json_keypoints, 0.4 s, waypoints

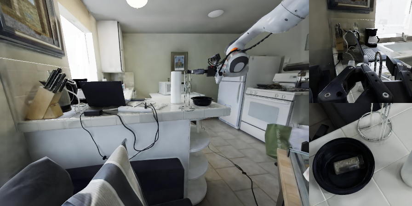R 631 -115 268, 87 49 0, 49 -87 0, 39. Camera 228 683 251, 66 -71 -22, -74 -67 -4
{"arm": {"points": [526.3, -173.9, 267.8, 615.9, -88.7, 268.2, 645.3, -140.4, 268.3]}}

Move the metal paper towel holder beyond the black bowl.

{"arm": {"points": [537.6, -169.2, 266.4, 627.2, -83.8, 266.9, 656.9, -136.4, 267.0]}}
